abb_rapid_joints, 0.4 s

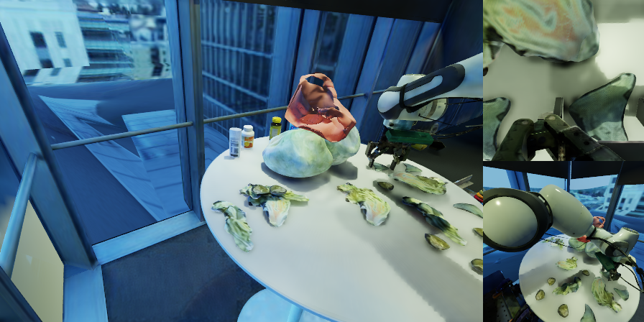R joints -16 68 -17 -60 19 122 8, 686 -344 4, -1 0 -100, 65 76 0, 76. Camera 312 557 444, 73 -48 -48, -53 -85 5
MoveAbsJ [-16.4,67.8,-16.9,-59.7,19.1,122.0,7.6], vmax, fine, tool0;
g_MoveTo 76.0;

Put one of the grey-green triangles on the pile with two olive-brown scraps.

MoveAbsJ [-16.5,68.1,-16.9,-59.2,19.1,122.0,7.4], vmax, fine, tool0;
g_MoveTo 75.3;
